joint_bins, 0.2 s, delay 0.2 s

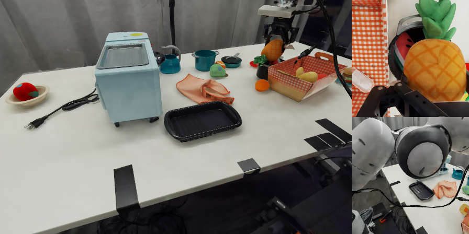R joints -29 52 3 -61 -3 113 56, 689 -357 130, 0 0 -100, 99 14 0, 75. Camera 139 384 399, 72 -31 -63, -42 -91 -3

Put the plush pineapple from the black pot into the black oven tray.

129 120 128 125 128 123 129 101
